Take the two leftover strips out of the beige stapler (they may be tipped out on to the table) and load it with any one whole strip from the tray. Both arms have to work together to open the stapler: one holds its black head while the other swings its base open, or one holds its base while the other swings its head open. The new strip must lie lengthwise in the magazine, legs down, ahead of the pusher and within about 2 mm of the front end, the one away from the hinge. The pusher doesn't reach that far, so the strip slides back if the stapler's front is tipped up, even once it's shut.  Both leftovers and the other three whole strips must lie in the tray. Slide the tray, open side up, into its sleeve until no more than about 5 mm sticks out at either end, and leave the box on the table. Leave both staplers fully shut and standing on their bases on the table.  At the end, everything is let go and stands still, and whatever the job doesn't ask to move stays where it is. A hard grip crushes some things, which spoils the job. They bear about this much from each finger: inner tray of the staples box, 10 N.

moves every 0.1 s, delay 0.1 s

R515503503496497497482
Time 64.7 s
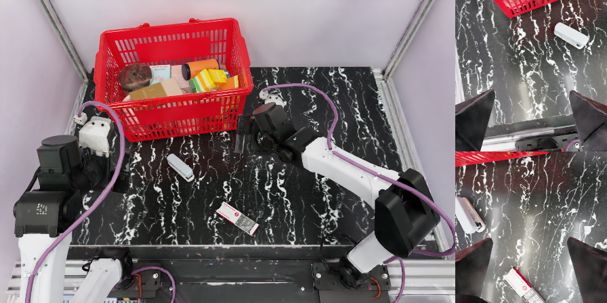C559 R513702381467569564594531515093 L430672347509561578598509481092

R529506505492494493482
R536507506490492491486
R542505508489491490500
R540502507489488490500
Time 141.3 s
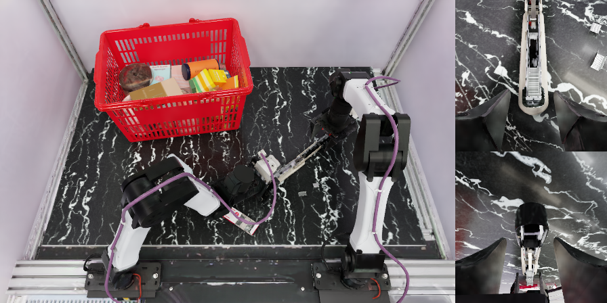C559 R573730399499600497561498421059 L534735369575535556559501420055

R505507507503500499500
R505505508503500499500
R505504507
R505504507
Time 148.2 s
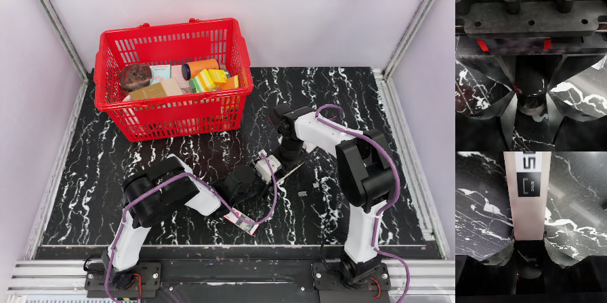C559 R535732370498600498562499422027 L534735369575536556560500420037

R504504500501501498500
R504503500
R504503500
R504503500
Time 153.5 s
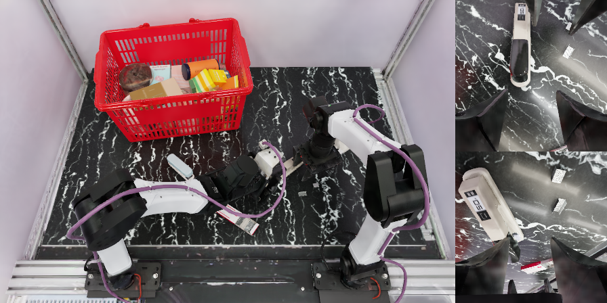C559 R555722368501600498538498407051 L528717359568551552562497422060

R539504489502516501500 L473512477483493520500
R531506490502513501500 L474513479485494518500
R519517494502508501500 L472513477484493520500
R507526499503503501500 L469514474482493522500
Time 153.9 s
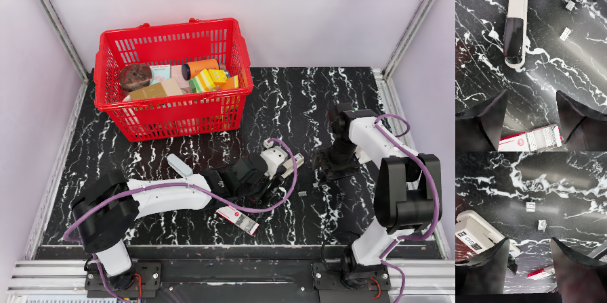C559 R567724365501600496522496402051 L526717354560565547566494425060

R502523500504501501500 L468513472480492524500
R500515501503501501500 L467516470479492526500
R499506503503500501500 L463523467477492528500
R499503501 L460529464475492531500
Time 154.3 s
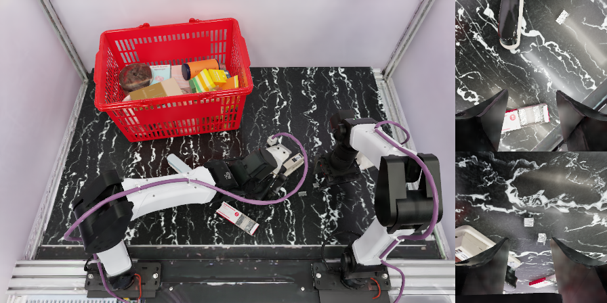C559 R568729365500600498520498402051 L524713349550577540570492429060

R500503498 L459530463474492531500
R500503497 L461527464475493530500
R500502497 L465523470480494525500
R500501497 L466524474480495524500
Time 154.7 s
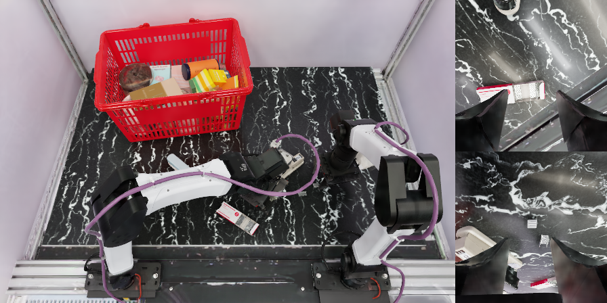C559 R568730366500600500520499402051 L521716343532591527576493435060

R499499499 L469523477480495523500
L473521481482496521500
R500498500 L474521483483496520500
R500498500 L472520484484496519500
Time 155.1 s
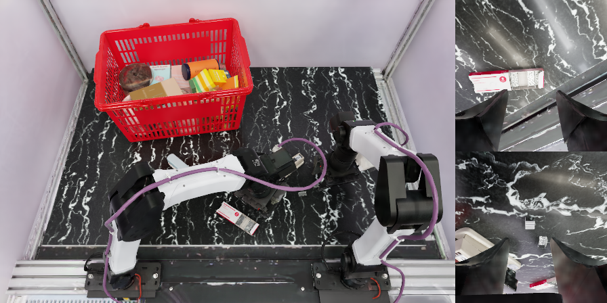C559 R568730365500600499520499402051 L519720339519597517578495438060

R500498500 L474518487485496519500
R500498500 L475518489485496519500
L475516490486496517500
L474513490489497515500
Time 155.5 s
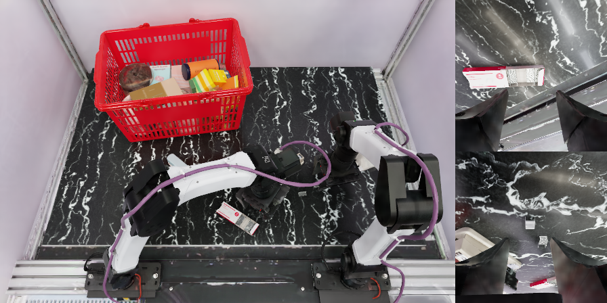C559 R568730365500600499520499402051 L519723338511599509580497440060

L473509489491497513500
L476506490493498511500
L478506491493498510500
L479506492493498510500
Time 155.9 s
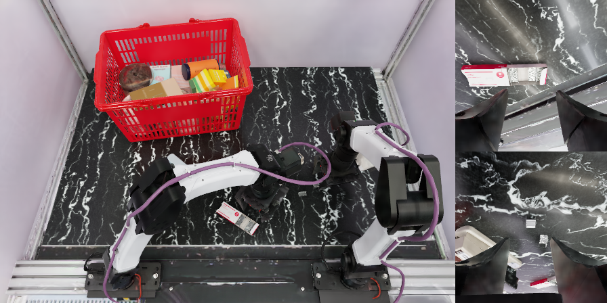C559 R568730365500600500520500402051 L517724337507600505581498441060

L480505493494498509500
L484505494495499508500
L489502495497500505500
L493500496498500503500
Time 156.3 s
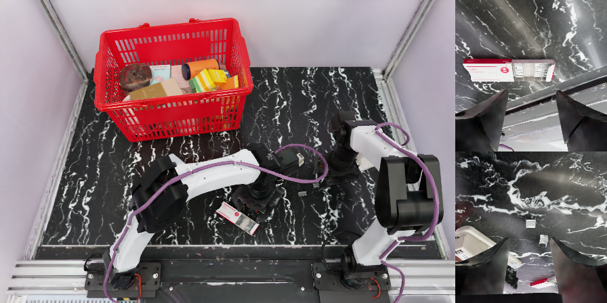C559 R568730365500600500520500402051 L514726337501600501582500443060

L497500498
hold
hold
hold
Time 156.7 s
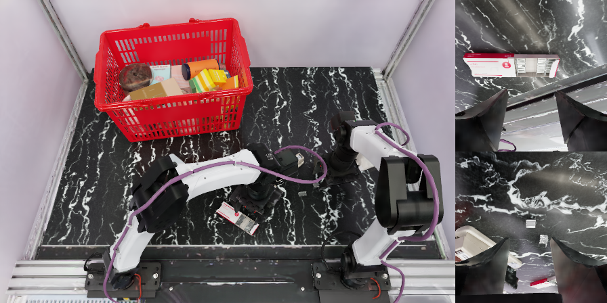C559 R568730365500600500520500402051 L512726336499600500582501443060

R500508501501501500495 L501506501501500498495
R500514502502501500495 L502510501502500497495
R500518504503502500495 L501513501502500497494
R500513507504501500494 L502510502502500497494
R500510508503501500495 L505508503503500496494
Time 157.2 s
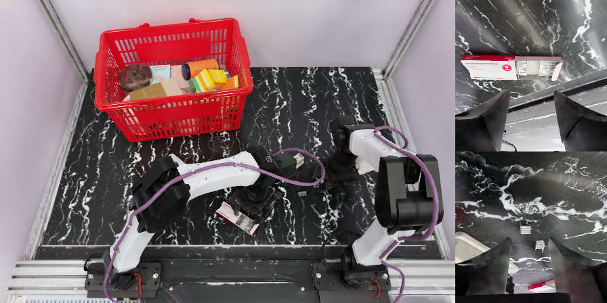C559 R568733364500600500520500402046 L511728335498600499582501443054

R500509507501501500494 L506508504503500495494
R500510504499501500494 L504510503503499496494
R500511502497501500495 L503508502503499496494
R500511501497501500494 L504507503502499497494
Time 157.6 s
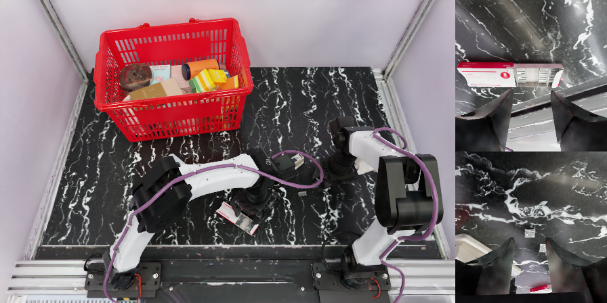C559 R568734365499600502520502402039 L512731335499600500582501443046

R501509501498501500494 L503507502502500498494
R501506503499501500495 L503507502501500498494
R500505503499501500494 L502506502501500499494
R500505502 L501506501501500499494
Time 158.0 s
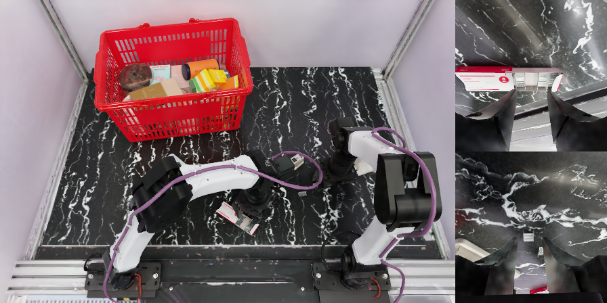C559 R568735365500600500520500402032 L512732336500600500582500443038

R500505502 L500506501501500500494
R500505502 L500506501501500500494
R500503503 L500506501501500500494
R500500503 L500506501501500500494
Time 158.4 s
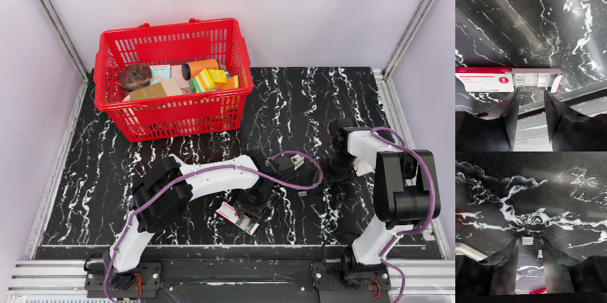C559 R568737364500600499520499402029 L512732336500600500582500443030

R500499503 L500505501501500500494
R499498503 L500504500500500500494
R500498502 L500502500500500500494
R500498502 L500501500500500500494
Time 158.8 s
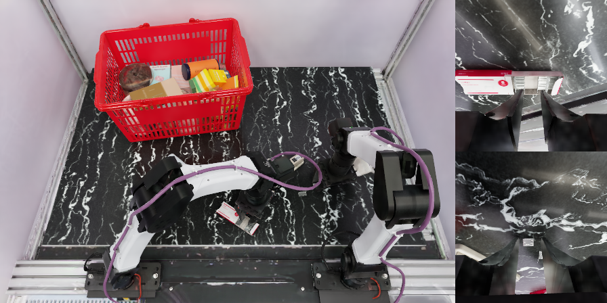C559 R568737364500600499520499402029 L512734336501600500582500443022

R500498502 L500500500500500500494
R500498502 L500500500500500500494
R500499502 L500500500500500500494
R500498502 L500500500500500500494
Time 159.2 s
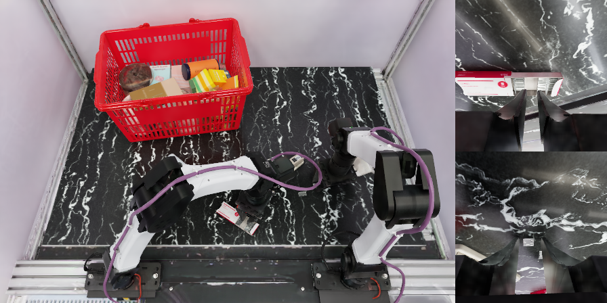C559 R568737365500600499519499402029 L512734336501600501582500443014

R500499502 L500500500500500500495
L499500500500500500495
L500500500500500500495
L500500500500500500495
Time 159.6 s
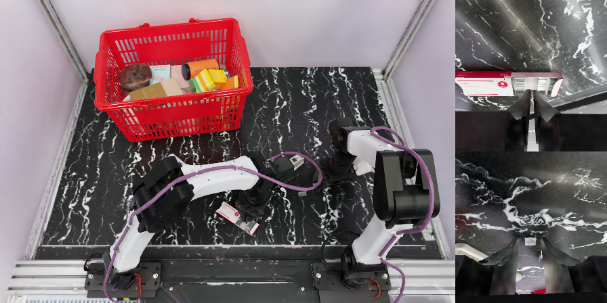C559 R568737365500600499519499402029 L512734336501600501582500443003

hold
hold
R500500500500500500495 L499502499
R500500500500500500495 L498505499499500501507
R500500500500500500494 L498505499
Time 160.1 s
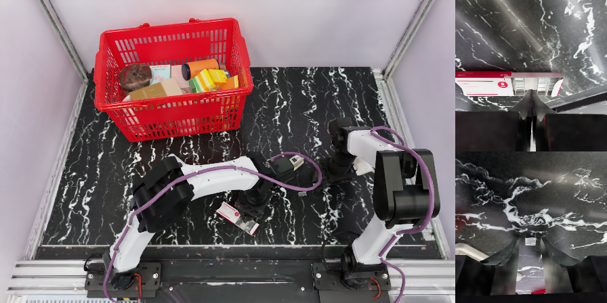C559 R568737365500600499519499402026 L512734336501600500582500443000

R500500500500500500494 L499506499499500502500
R500500500500500500495 L498508499499500503500
R500500500500500500494 L498507499
R500500500500500500494 L499504500
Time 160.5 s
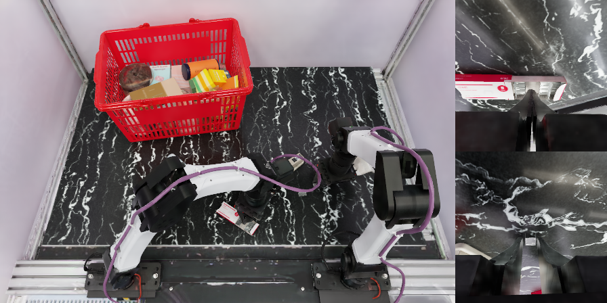C559 R568737365500600499519499402019 L511736335498600499582501443000

R500500500500500500495
R500500500500500500494 L500498501
R500500500500500500495 L499498502
R500500500500500500495 L498498503500499500500
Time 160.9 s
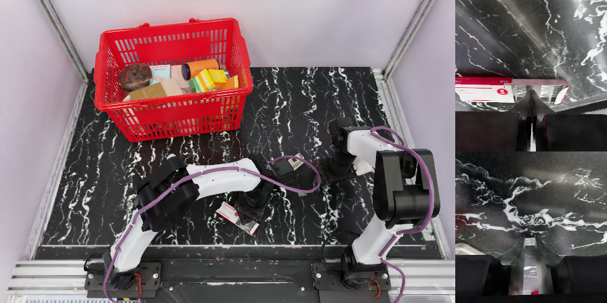C559 R568737365500600499519499402013 L511737335497600499582501443000

R500500500500500500495 L497498503
R500500500500500500495 L497498503
R500500500500500500495 L497498502
R500500500500500500507 L498498501
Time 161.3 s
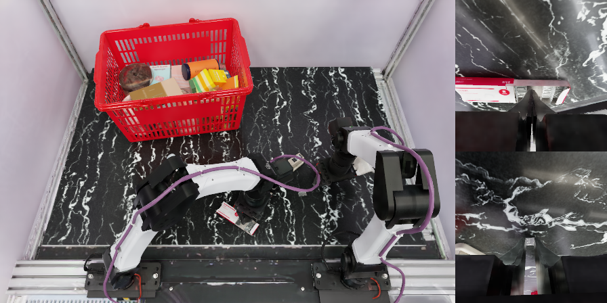C559 R568737365500600499519499402012 L511737336497600499583501444000

L498498501
L498498501
L498498501
L499498500
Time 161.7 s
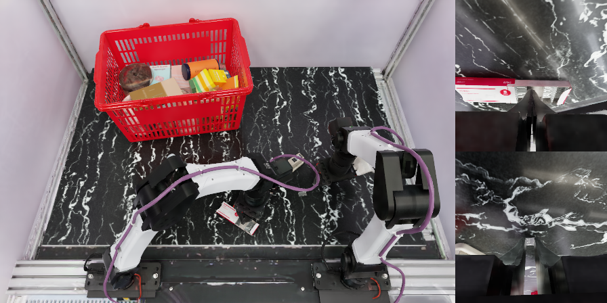C559 R568737365500600499519499402012 L511737336497600499583502444000

L500498500
L500498500
L500498500
L500498500
L500498500
L500498500
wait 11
R496491499 L500499500500500500522
R491482499500501500500 L500499500500500500522
R482482497500502500500 L500500500500500500518
R476485493500503500500
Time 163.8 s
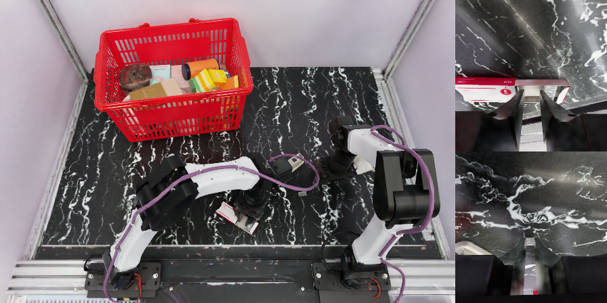C559 R568735366500600500518500402012 L511737336498600499583501444021

R473491490499503500500
R478494490499504500500
R484499491499504500500
R489501492499503500500
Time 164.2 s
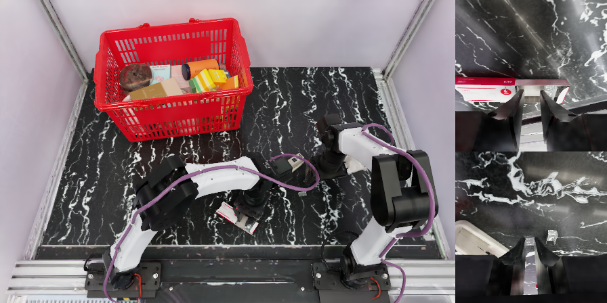C559 R560733366499600500516501401012 L511737336498600499583501444021

R491503492
R492505493499502500500
R494508493
R496511492
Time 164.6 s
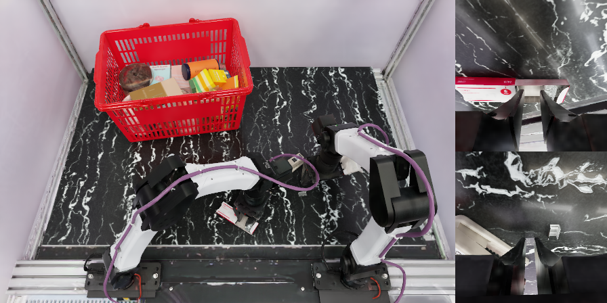C559 R558733366499600501514501401012 L511737336498600499583501444021

R498513491
R499513490
R499511490
R499510490497499499500
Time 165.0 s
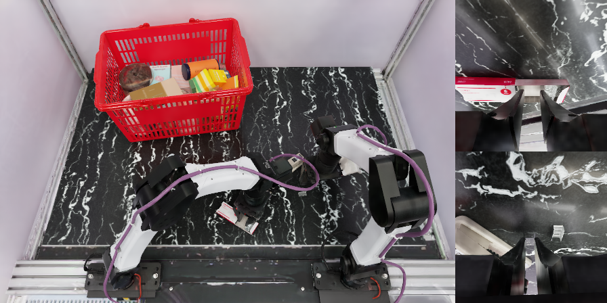C559 R557734366499600502512502401012 L511737336498600499583501444021

R499509489497499499500
R499509488497499499500
R499508489497499499500
R500505493
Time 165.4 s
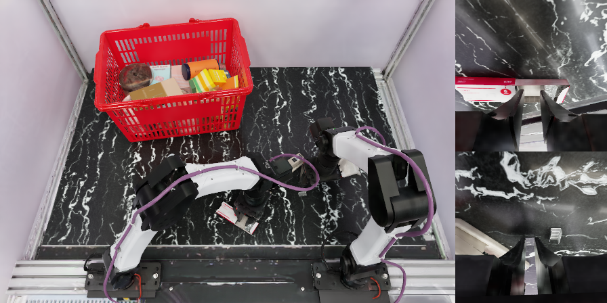C559 R557736365499600501513501401012 L511737336498600499583501444021

R500502498
hold
hold
hold
R501500500500500500514 L500500500500500500495
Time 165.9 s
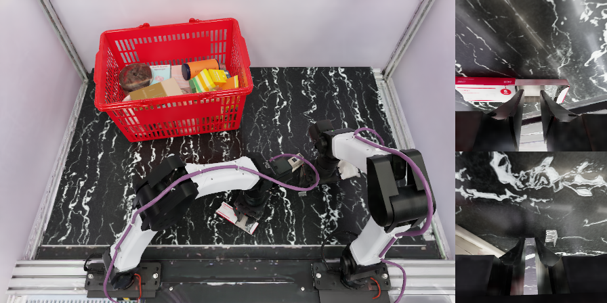C559 R557736364499600500513500401012 L511737336498600499583501444021

R501500500500500500507 L500500500500500500495
R500499500500500500505 L500500500500500501494
L500500500500500500494
L500500500500500500495
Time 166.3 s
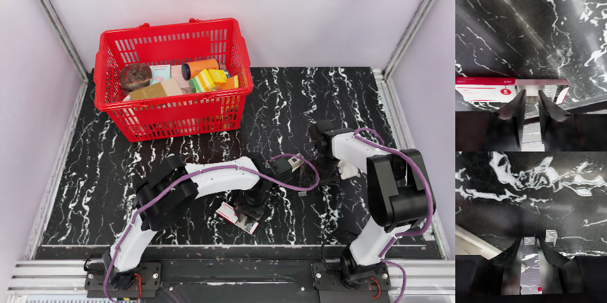C559 R557737364499600500513500401020 L511737336498600499583501444015

L501500500500500500495
L500500500500500500495
L501500500500500500495
L501500500500500500495
